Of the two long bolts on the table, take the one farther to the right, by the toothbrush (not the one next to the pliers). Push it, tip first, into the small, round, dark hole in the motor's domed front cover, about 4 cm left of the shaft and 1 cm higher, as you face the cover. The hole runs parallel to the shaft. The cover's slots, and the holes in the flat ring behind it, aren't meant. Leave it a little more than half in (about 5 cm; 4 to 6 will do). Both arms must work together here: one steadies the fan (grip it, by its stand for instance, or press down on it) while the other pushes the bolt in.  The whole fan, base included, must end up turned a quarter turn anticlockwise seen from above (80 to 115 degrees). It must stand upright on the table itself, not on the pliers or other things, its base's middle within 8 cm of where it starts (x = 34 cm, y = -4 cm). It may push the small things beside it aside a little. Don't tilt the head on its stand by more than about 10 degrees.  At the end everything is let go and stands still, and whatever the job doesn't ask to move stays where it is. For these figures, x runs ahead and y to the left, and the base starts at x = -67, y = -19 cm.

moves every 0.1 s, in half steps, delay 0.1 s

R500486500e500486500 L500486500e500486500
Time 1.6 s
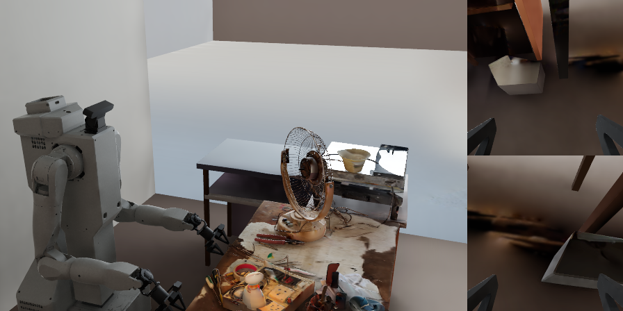C520 R449816646574561471473486405089e306784697 L493818779576563483467516407089e347785820 E500522

R493476498e495472497 L502474499e503472501
R493464498e495460497 L502462499e503460501
R495460497e496456499 L502456499e503456501
R498456501e498454501 L500456500e500454500
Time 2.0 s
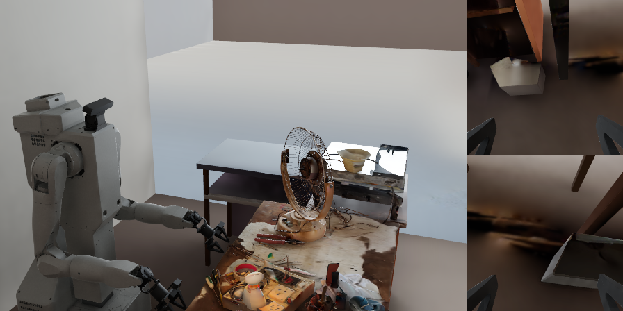C520 R449811646574561471473486405090e306780697 L493813779576563483467516407089e347780820 E500522

R498456501e498454501 L500456500e500454500
R498456501e497454499 L500456500e500454500
R498456501e497456499 L500454500e500456500
R497456499e499456498 L500454500e500456500
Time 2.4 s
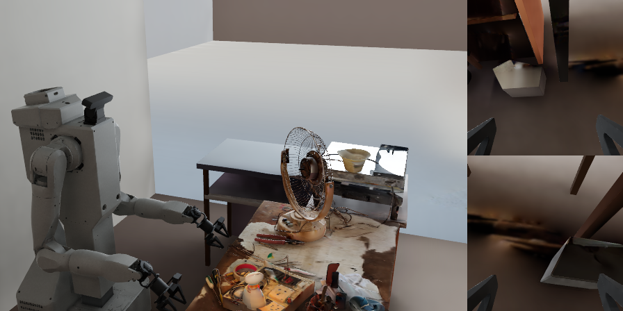C520 R449804646574561471473486405090e306773697 L493806779576563483467516407089e347773820 E500522

R499456498e500456500 L500456500e500456500
R500456500e500454500 L503456501e503454501
R498456501e498454501 L503456501e503454501
R497456499e497454499 L500454500e500454500
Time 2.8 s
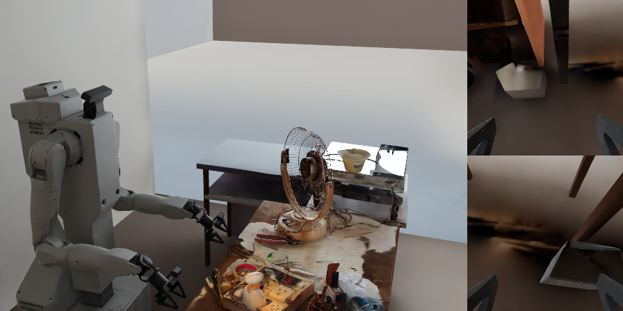C520 R449798646574561471473486405090e306767697 L493800779576563483467516407089e347767820 E500522

R498456501e497454499 L500456500e500456500
R498456501e498456501 L500456500e500456500
R498456501e498456501 L500454500e500454500
R498456501e498454501 L500454500e500454500
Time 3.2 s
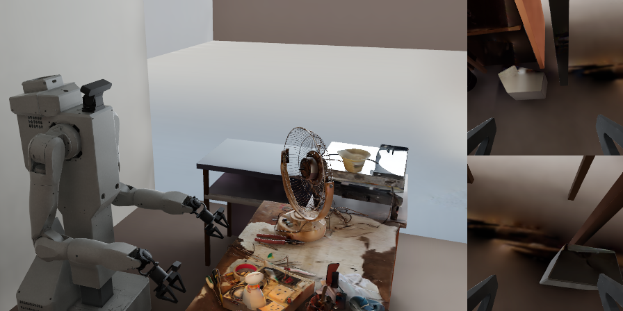C520 R449791646574561471473486405090e306760697 L493793779576563483467516407089e347760820 E500522

R497456499e499454498 L500454500e500454500
R497456499e499454498 L500456500e501454502
R499456498e499456498 L500456500e500456500
R500456500e500456500 L502454499e502456499
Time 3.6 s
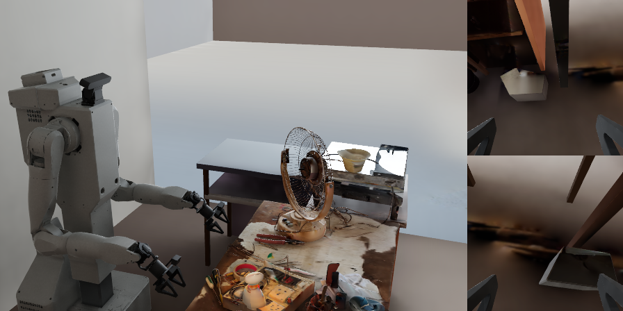C520 R449783646574561471473486405090e306752697 L493785779576563483467516407089e347752820 E500522

R498456501e500456500 L502454499e502454499
R498458501e498454501 L500456500e501454502
R497456499e498454501 L500456500e500454500
R497456499e500454500 L500456500e500454500
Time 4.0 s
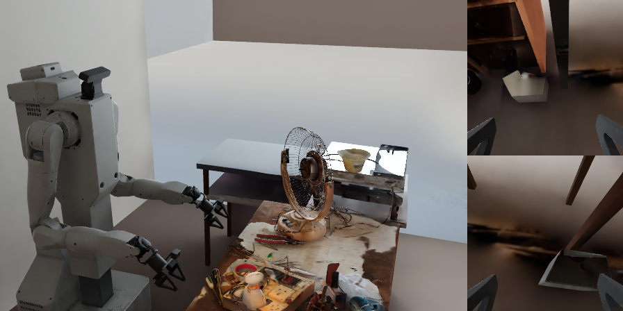C520 R449776646574561471473486405090e306745697 L493778779576563483467516407089e347745820 E500522

R498456501e497454499 L500454500e500454500
R498456501e499454498 L500454500e500456500
R497458499e499456498 L500456500e500456500
R499456498e500456500 L502456499e500456500
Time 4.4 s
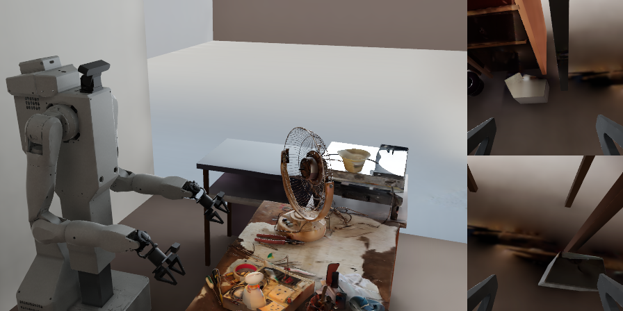C520 R449770646574561471473486405090e306739697 L493772779576563483467516407089e347739820 E500522

R500456500e500454500 L500456500e501454502
R500456500e500454500 L500454500e501454502
R498456501e497454499 L500454500e500454500
R497456499e497456499 L502454499e502456499
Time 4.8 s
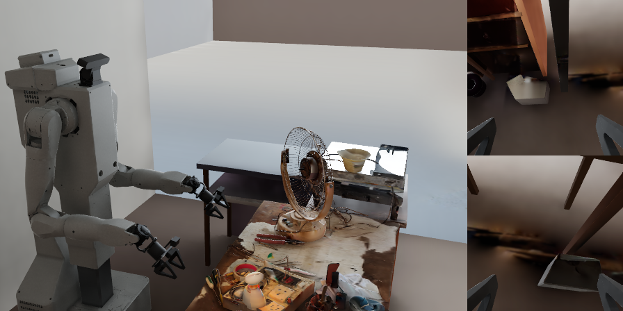C520 R449762646574561471473486405090e306731697 L493764779576563483467516407089e347731820 E500522

R497456499e498456501 L500456500e500456500
R497458499e498454501 L500456500e500454500
R499456503e498454501 L500456500e500454500
R498456501e499454498 L502454499e502454499
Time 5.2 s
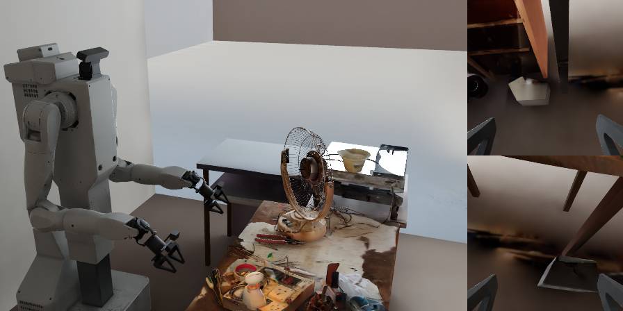C520 R449755646574561471473486405090e306724697 L493757779576563483467516407089e347724820 E500522

R498456501e499456498 L500454500e500456500
R497456499e500456500 L500454500e500456500
R500456500e500454500 L500456500e500454500
R500456500e500454500 L503456501e503454501
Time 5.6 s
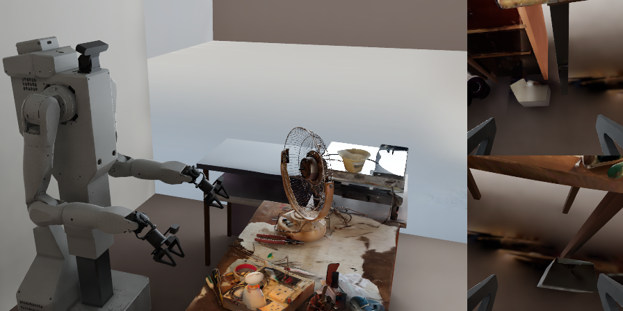C520 R449748646574561471473486405090e306717697 L493750779576563483467516407089e347717820 E500522

R497456499e499454498 L500454500e501454502
R497456499e498456501 L500454500e500456500
R497458499e498454501 L500454500e500456500
R498458501e500454500 L500456500e500454500
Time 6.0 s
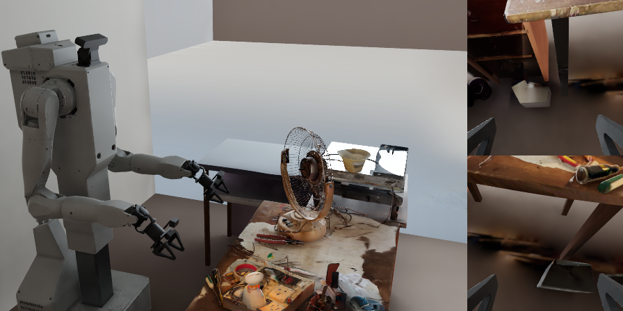C520 R449741646574561471473486405090e306710697 L493743779576563483467516407089e347710820 E500522

R498458501e499454498 L500456500e500454500
R498456501e499454498 L502454499e502454499
R497456499e499456498 L502454499e502456499
R500456500e500456500 L500454500e501456502
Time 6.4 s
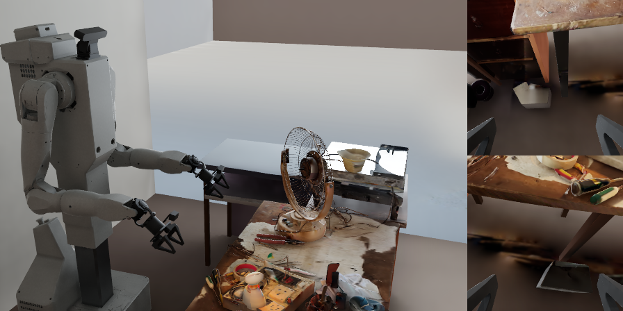C520 R449735646574561471473486405090e306704697 L493737779576563483467516407089e347704820 E500522

R499458498e500456500 L500456500e501456502
R497456499e500454500 L501456502e500454500
R498456501e497454499 L500456500e500454500
R498456501e497454499 L500454500e500454500
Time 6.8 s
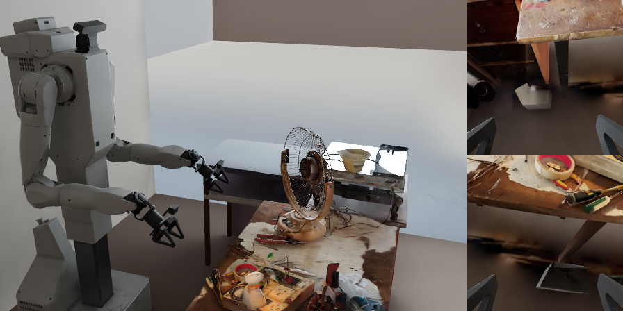C520 R449727646574561471473486405090e306696697 L493729779576563483467516407089e347696820 E500522

R497456499e500454500 L500454500e500454500
R497458499e498454501 L502454499e502454499
R498458501e500456500 L500456500e500454500
R498458501e499456498 L500456500e500456500
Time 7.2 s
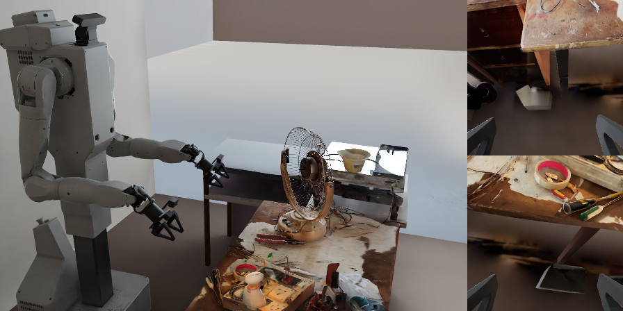C520 R449720646574561471473486405090e306689697 L493722779576563483467516407089e347689820 E500522

R498470501e499468498 L500468500e500468500
R500482500e500480500 L502482499e502480499
R499494498e500492500 L502492499e503490501
Re498494501 Le501494502
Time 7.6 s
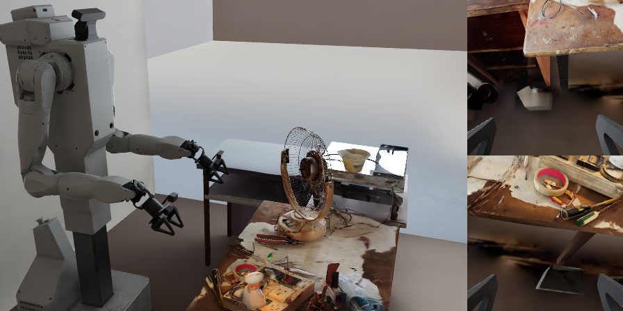C520 R449716646574560471473486405090e306686697 L493718779576563483467516407089e347686820 E501524

Re498494501 Le500496500
Re498496501 Le500496500
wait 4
E525619
E525619
E514579
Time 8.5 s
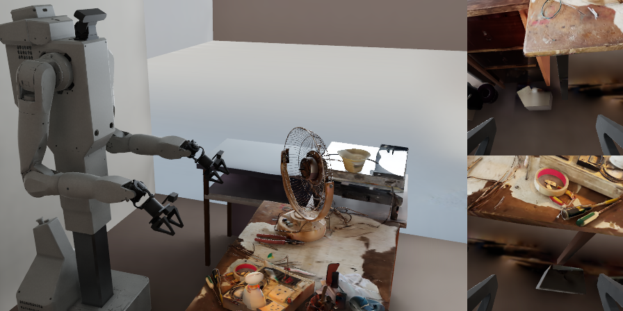C520 R449716646574561471474487404090e306685697 L493718779576563483467516407089e347686820 E503534

E501518
hold
hold
R504504524504502501500 L513482522493514497500
R509508545509506502500 L525468543486528493500
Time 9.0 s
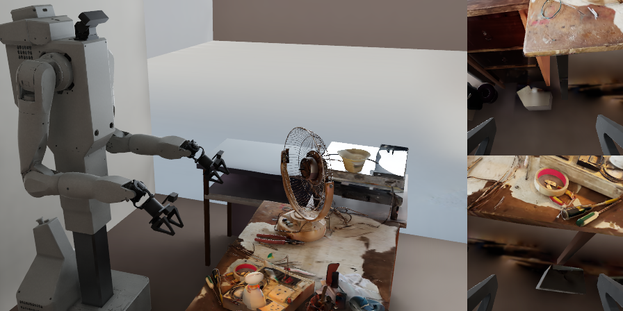C520 R449716646574561471473487405090e306686699 L492718777575563478463512408089e349685824 E505546

R510512559513508503500 L538456573485532489500
R515512571515506503500 L544456588489530488500
R513512565513508503500 L536462572487532491500
R512512559511508504500 L533466562487534491500
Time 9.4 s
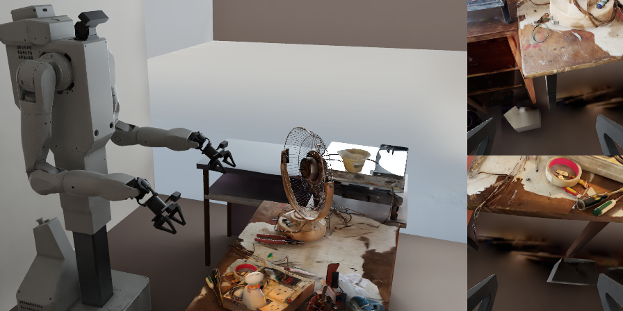C520 R450719657571565472468493405090e309686708 L500709790571553454443505418089e356681840 E505546

R513512563513508503500 L534464564486532491500
R513512565513508503500 L541458566486532491500
R511512563514508505500e514496532 L543454568485532489500
R513512565515506505500e511496522 L545452567485530489500
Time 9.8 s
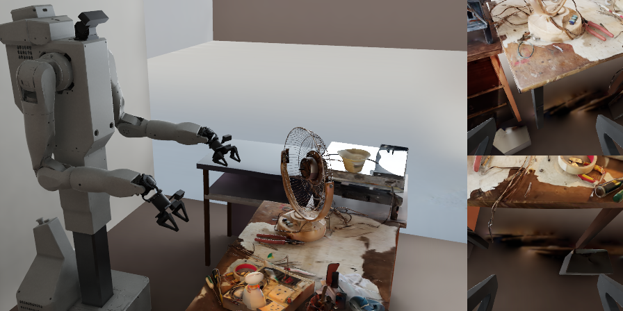C520 R452722669567569473462501407090e312685717 L505703799559542431424499435089e365674853 E505546

R514510558513504503500 L542454566485530489500
R512508542509510504500 L540456563486532491500
R518506557511508504500 L542454564486532491500
R523504569513506501500e517494519 L546450565485530489500
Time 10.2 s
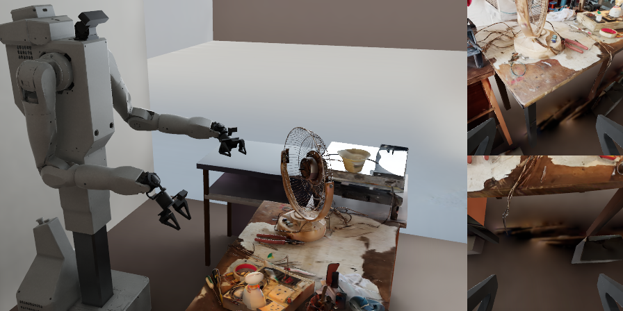C520 R453726679564573476458506409090e314685723 L510696811543530415411496454089e378668858 E505546

R516498541508504500500e505500485 L534464539492516492500
R512500524504502501500 L531468534492514494500
R505502503502508501500 L518474531490520494500
R512502526506506501500e509498494 L526476539490518494500
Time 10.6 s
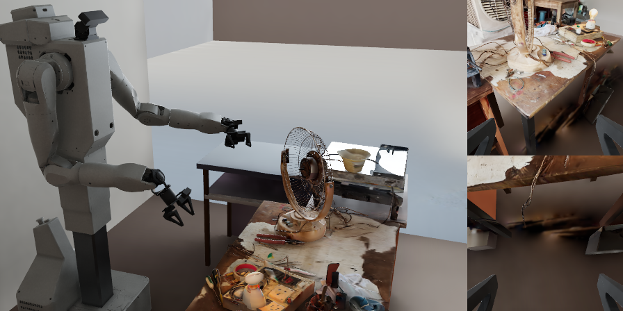C520 R454728686561576478455510411090e315684725 L514691818530522407405497469089e391662858 E505546

R513496530e503502477 L524474523493510496500
R513494520502500500500 L521476518495508497500
R506496490498504500500 L514480517495510497500
R509496502500504502500e506502472 L513486520495510497500
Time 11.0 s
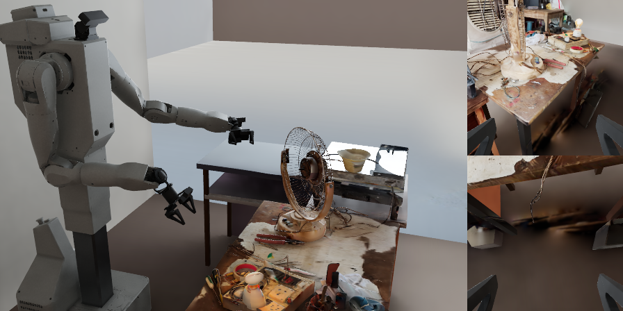C520 R455729691560577480454514412090e316685723 L518688822523517404403498476089e400657856 E505546

R510496514e501502463 L512484518495508495500
R512492507501500498500 L513484513497506495500
R505494488 L511486512497506497500e530470503
R506498501e503500470 L509486512498506499500e530468503
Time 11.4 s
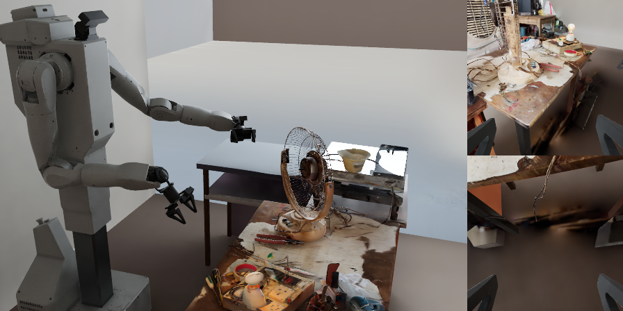C520 R456729695560578482453516413090e316685720 L519686824519513403402499481089e406654854 E505546

R507498511502502501500e504502464 L509486520498506499500
R506496501 L512484518
R506492482 L508490506
R508490490e505500485 L502496501
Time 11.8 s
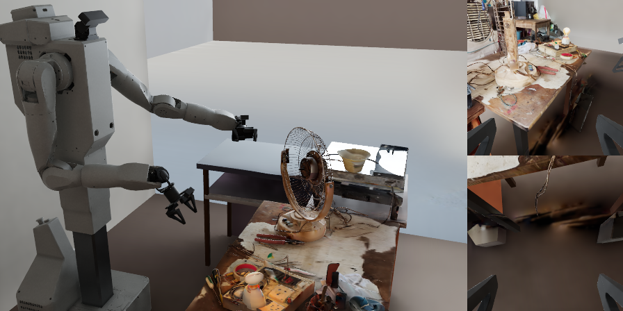C520 R456729697559579483452517414090e316685716 L521685826516511402401498484089e411650853 E505546

R507492494e503498485
R504492493
R503496495
hold
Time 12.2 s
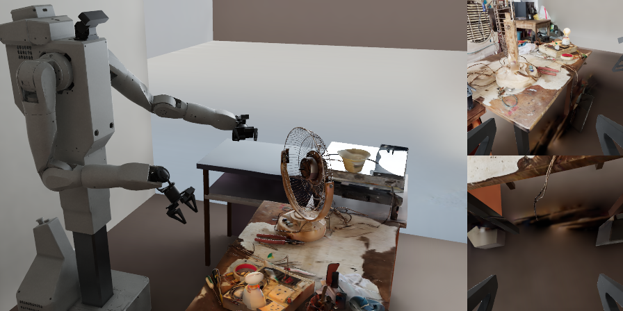C520 R457729696560578482452516414089e316686715 L521684826516511402401499484089e411650853 E505546

B504497502
B507493504
B510490504
B513487505
B514486505
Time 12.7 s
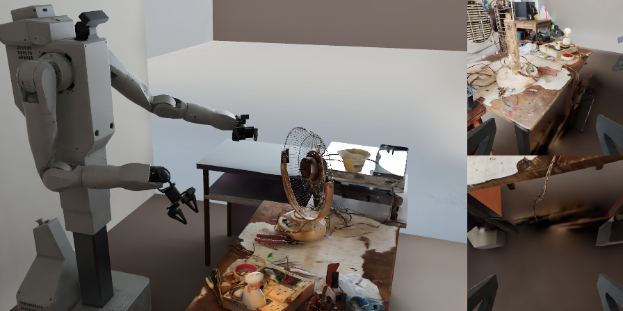C520 R458729695560578482453516413089e318686713 L521684825516511402401499483089e411650852 E505546

B514485504
B514485504
B514485504
B514486505
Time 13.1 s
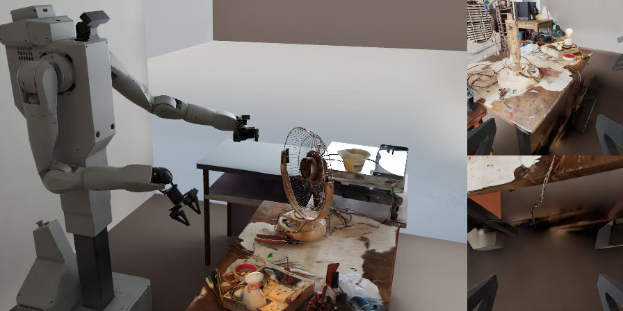C520 R461729691560578482453516413089e320686708 L523684823517511402402499483089e413650848 E505546

B514486505
B514486505
B514486505
B514485504
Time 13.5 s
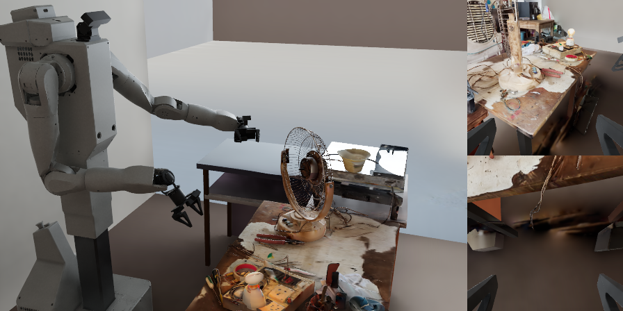C520 R464729689560578483454516412089e323686703 L524684820518511402402499481089e414650844 E505546

B515485504
B515485504
B515485504
B514486505
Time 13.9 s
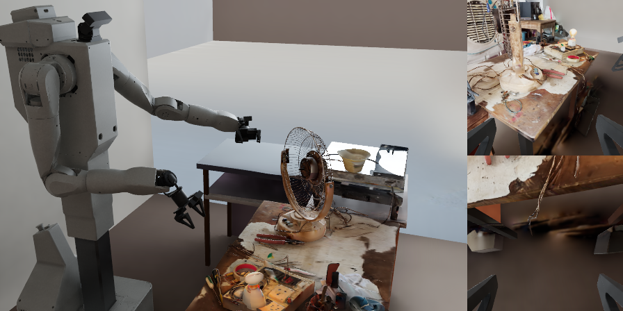C520 R467729685560578484455516412089e325686699 L526684817519511402402499481089e415650841 E505546

B514486505
B514486505
B514486505
B514485504
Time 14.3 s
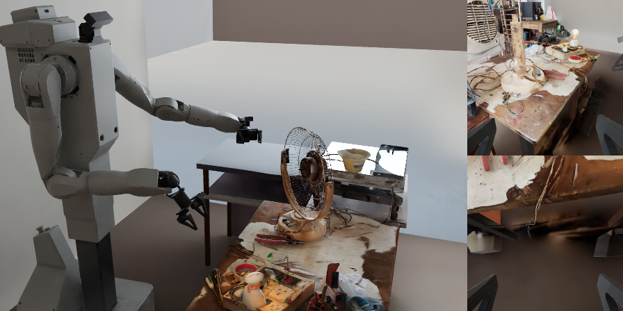C520 R470729682561578484456516412089e328686695 L527684815520511403402499480089e416650837 E505546

B514485504
B514485504
B514485504
B514486505
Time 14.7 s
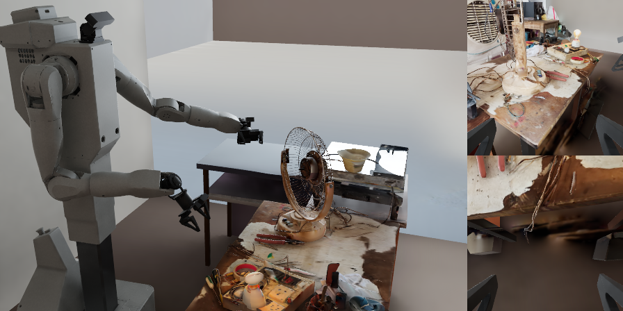C520 R472729680561578485457516411089e331686691 L528684813521511403402499479089e417650834 E505546

B514486505
B514486505
B514486505
B514485504
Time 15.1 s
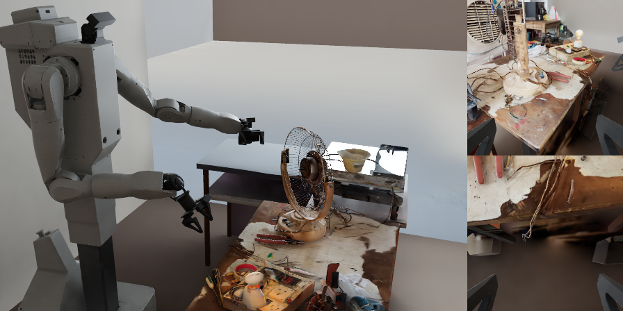C520 R475729676561578485458516411089e334686686 L530684810522511403403499478089e419650830 E505546

B514485504
B514485505
B514485504
B514486504
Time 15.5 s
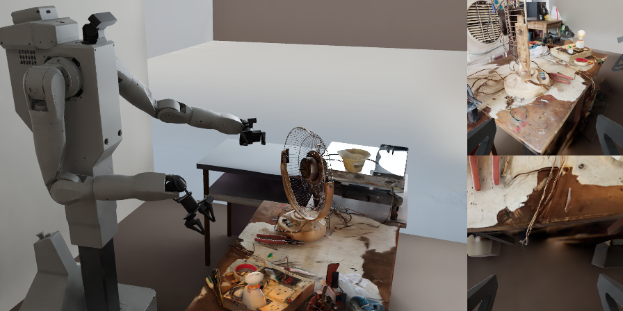C520 R478729673561578486459516410089e336686681 L532684808523511403403499477089e420650827 E505546

B514486505
B514486505
B514486505
B514485505
